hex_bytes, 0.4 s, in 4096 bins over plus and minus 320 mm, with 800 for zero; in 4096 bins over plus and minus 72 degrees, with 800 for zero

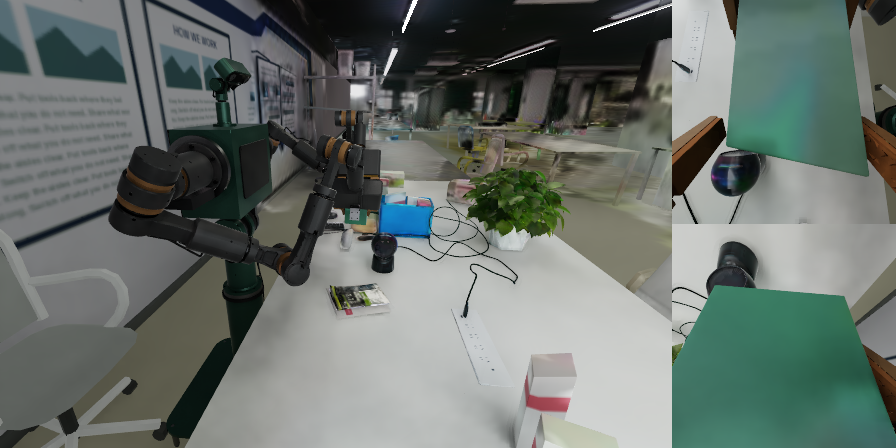R 61 308 951, 7 71 70, -99 -2 12, 67. L 70 270 1019, -5 82 -58, -100 0 9, 72. Camera 567, 0 34 94, 100 0 0

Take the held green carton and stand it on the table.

7ED8037A18007FE80029E8017FE769800800800000
